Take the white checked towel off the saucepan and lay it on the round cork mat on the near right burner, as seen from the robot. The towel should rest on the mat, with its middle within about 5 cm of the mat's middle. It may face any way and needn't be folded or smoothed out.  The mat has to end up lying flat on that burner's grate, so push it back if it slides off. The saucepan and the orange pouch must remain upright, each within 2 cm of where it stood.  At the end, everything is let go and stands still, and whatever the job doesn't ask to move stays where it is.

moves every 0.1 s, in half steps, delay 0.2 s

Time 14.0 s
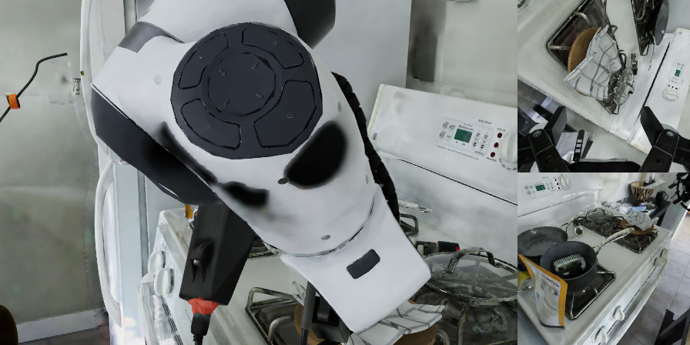C514 R525555378530560574480580443088e401468366

R482510502495494508500
R486508500497496507500
R491506496
R495506496
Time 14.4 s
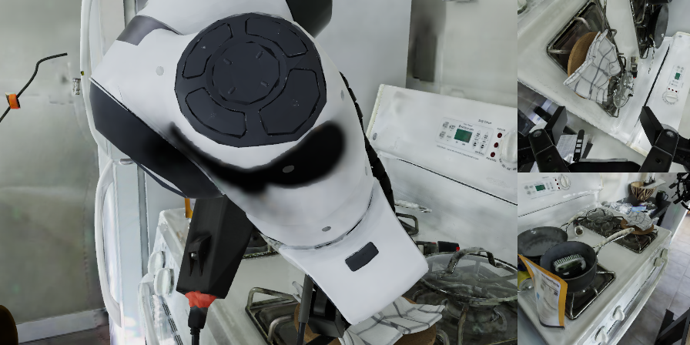C514 R523555379527561574480579442088e400468366

R498504497
hold
hold
hold
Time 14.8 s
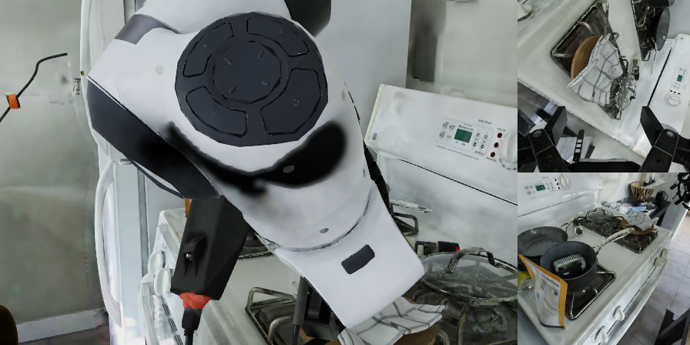C514 R522556379526562574479578442088e400468367

hold
hold
hold
hold
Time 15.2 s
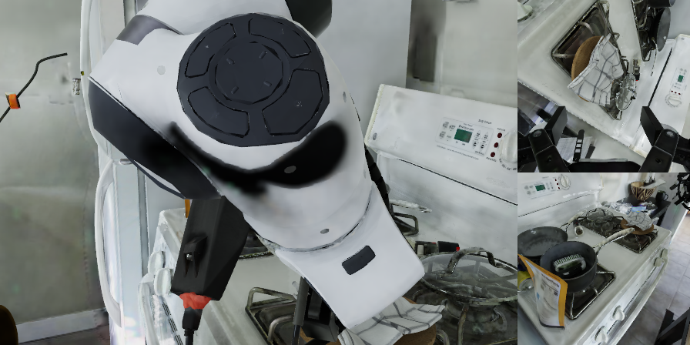C514 R522556379526562574479578442088e401468367

hold
hold
hold
hold
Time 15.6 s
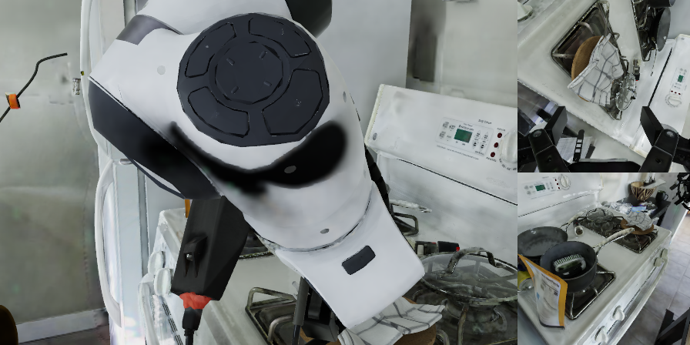C514 R522556379526562574479578442088e401468367

hold
hold
hold
hold
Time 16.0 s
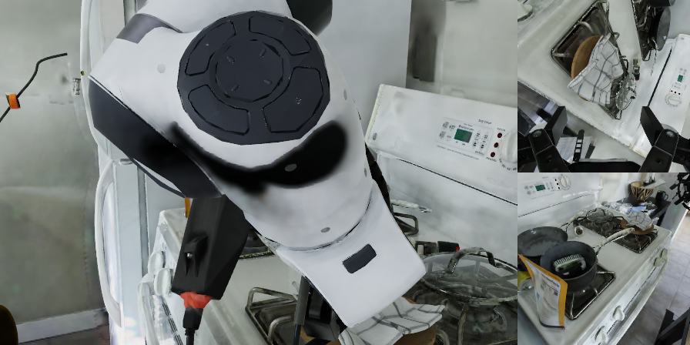C514 R522556379526562574479578442088e401468367

done
